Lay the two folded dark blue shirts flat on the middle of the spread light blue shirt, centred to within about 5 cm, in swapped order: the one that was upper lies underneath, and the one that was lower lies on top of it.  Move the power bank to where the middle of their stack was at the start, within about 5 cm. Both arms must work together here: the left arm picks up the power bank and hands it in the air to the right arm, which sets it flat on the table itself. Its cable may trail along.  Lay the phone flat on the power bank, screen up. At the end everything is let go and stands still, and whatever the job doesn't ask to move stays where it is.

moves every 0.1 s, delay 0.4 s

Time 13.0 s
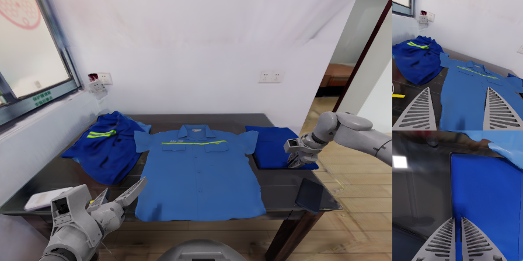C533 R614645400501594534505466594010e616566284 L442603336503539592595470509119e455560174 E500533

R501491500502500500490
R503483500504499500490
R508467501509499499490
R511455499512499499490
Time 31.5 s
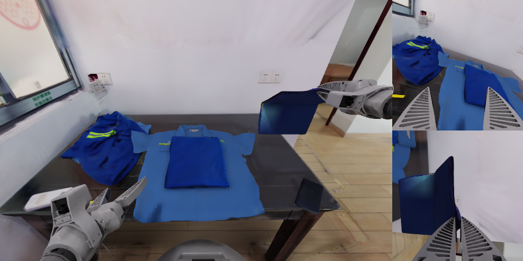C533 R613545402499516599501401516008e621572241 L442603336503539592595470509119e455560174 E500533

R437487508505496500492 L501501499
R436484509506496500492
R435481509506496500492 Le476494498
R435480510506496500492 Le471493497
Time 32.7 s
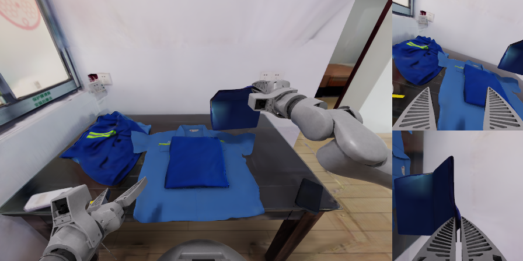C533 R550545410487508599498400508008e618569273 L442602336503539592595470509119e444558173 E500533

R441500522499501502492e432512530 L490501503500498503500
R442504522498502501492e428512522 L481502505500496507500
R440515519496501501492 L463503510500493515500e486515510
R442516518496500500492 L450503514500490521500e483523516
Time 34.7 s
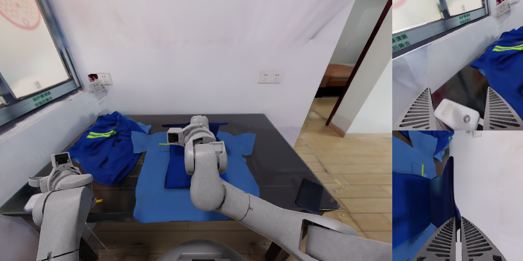C532 R495581397493529595499404529008e561597277 L354617361423543547562532572119e435601243 E500533

R502563471490500499492e493504451 L495503496504478483500
R498570470488499500492 L506503488506479483500
R498560477490500500492 L511503484507479483500
R501550482492500499492 L511504483507479483500e518461542
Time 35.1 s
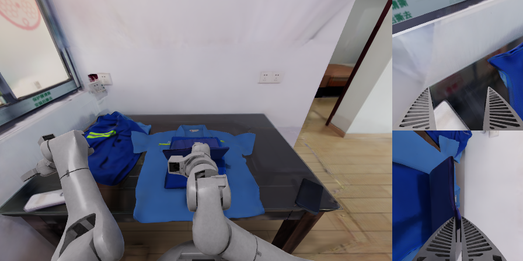C532 R496603383493539592498408539008e561602258 L336623368424562518540523589119e437593283 E500533

R500543485493500499492e496499483 L510503485507480484500e513459540
R501539487494500500492e495499483 L511500491508481485500
R499532488494500500492 L505497491505485489500
R498524490495500500492 L501495494504490493500
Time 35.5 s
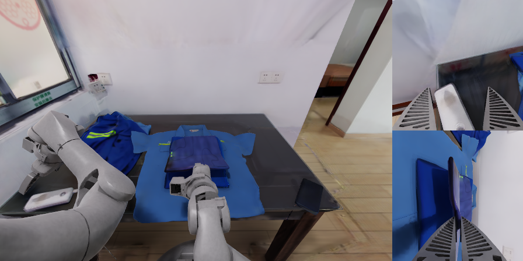C532 R497624375494549587498413549008e560603245 L337628359439579500514511598119e442580301 E500533

R498515494 L498496498503495497500e500484510
R499509495 L496496499e501490507
R499507496 L498495502
R499507496 L498498498
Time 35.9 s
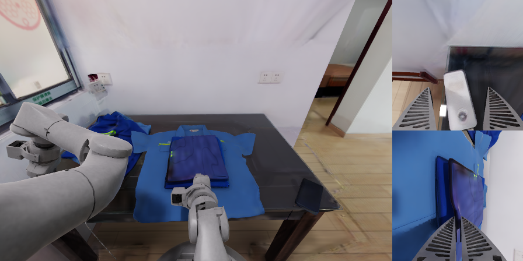C532 R497635372494554584497416554008e559603241 L341631353456589494492503600119e445568312 E500533

R499506496 L497498497
R499506496 L497498498
R500505497 L498499499
R500504497
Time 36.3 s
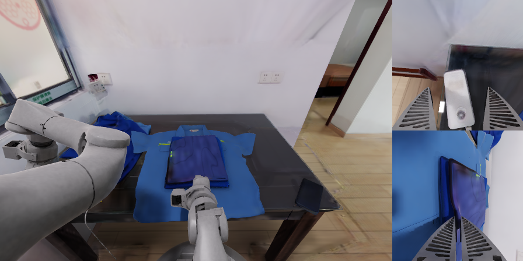C532 R497637371494555584497416555008e558603241 L341630353458590494490501599119e445565315 E500533

R500502498
hold
hold
hold
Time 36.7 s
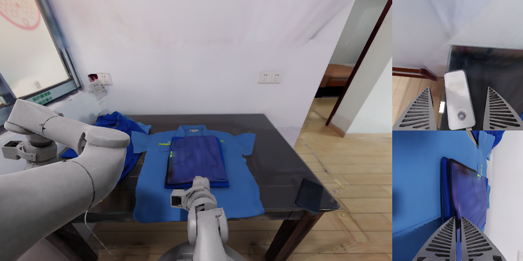C532 R497638371494555583497417555008e558603240 L341630353457590494490501599119e445565315 E500533

R500500500500500500522 L497505498500499499500
R500500500500500500522 L495510497500497498500
R500500500500500500518 L490521496501494497491
L486529496502492496491e482489504
R501498495500499500500 L485529495501492496491e480487505
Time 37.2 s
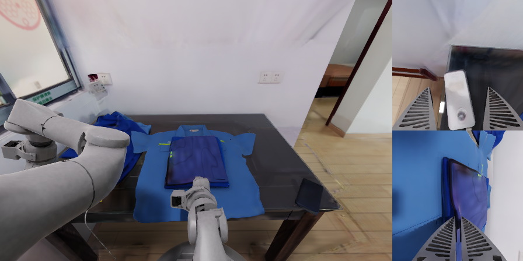C532 R497638371494556583497417556010e558603240 L340630352458590494489501599119e444565315 E500533

R501496490500498500500 L485522502502494497500
R501493482501496500500 L488518500502496498500
R502490477501494499500 L491515498
R502491480500495499500 L496511500e495494502
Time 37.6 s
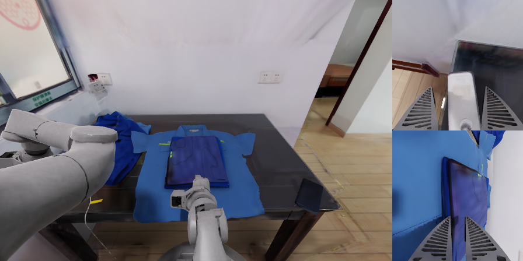C532 R497638370494556583498417556029e559603240 L336640349463592491480502598109e439563315 E500533

R502493485500497499500 L499508500e499491505
R500496492e504498490 L499500506501500500460
R499498497e500499493 L500499504500500500460
R500498501 L500500501500501500460
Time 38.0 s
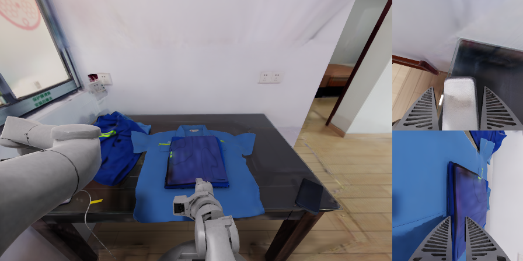C532 R498636363490556582495417556029e565602236 L332647348465593490475501597105e433562315 E500533

R500496502 L501501500500501500460
R499497502 L501501499500500500460
R499497501 L500501500500500500460
R500498501 L500500500
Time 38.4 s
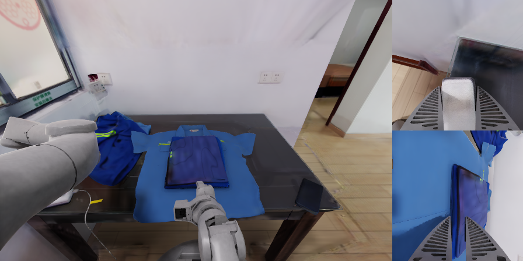C532 R498636360489557582493418556029e567602233 L332648349465593491475500597077e433560316 E500533

hold
hold
hold
hold
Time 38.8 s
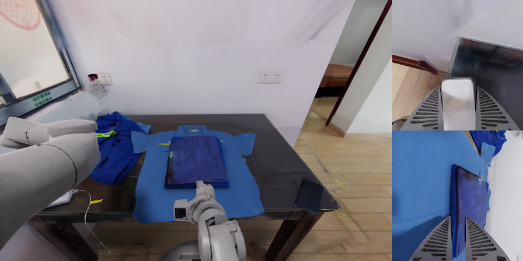C532 R498635360489556582493417556029e567602233 L332648349465593491475500597077e433560316 E500533

L501493500
L502487501500501501490
L504471505502503503490
L507460507503504504490
L513455516504506507490e537487510
L518455525506509509490e543492506
L527455540508513511490
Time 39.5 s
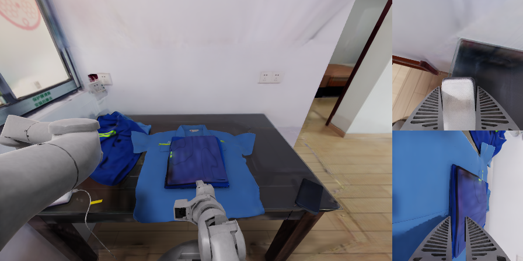C532 R498635360489556582493417556029e567602233 L332645348464593491476500597077e436559317 E500533

L531458544508516513490
L535464546507517514490
L536466545507517515490
L539478534507518513490e503565449
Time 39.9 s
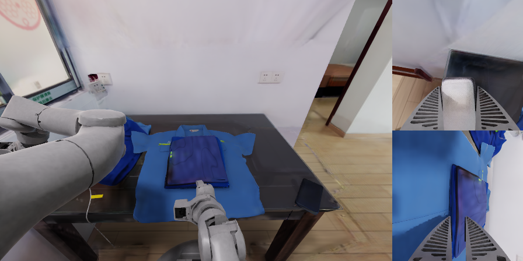C532 R498635360489556582493417556029e567602233 L336626355453588501486491599077e449558318 E500533

Re498499494 L539486525507517510490
R500490501503500502519e500498491 L544486524511517506490
R498482501505499503519 L550486527514519503490
R499465504510499506527 L553488524515520501490
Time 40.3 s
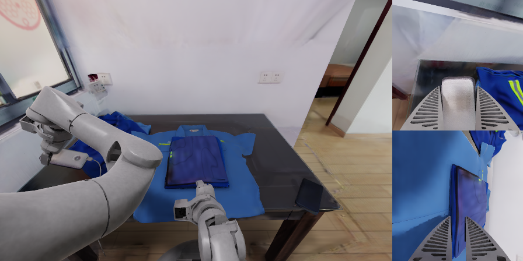C532 R498635360489556582493417556029e567602233 L350606378439575527514477596077e460571308 E500533

R498452506514499508519 L557486527517521500490
R491451514513500511524 L558486527516520498490
R484456522511500512516e492502504 L558487527515519497490
R473461535509500514523e477504515 L562489528513518493490e496511476
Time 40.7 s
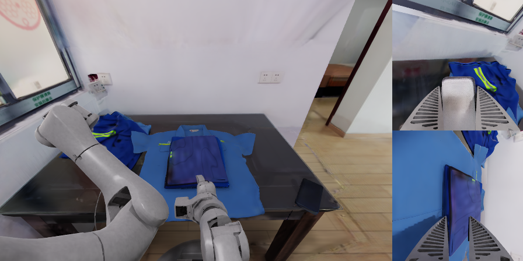C532 R498628362486550586495413550050e567601231 L370598391445562555541462583077e461587291 E500533

R465468543507499515516 L563491527511516489490e497507486
R461469548507499515523 L560494526508513487490
R460468550507500515516 L562496526506512484490
R461470547506500515515 L564495526506513483490
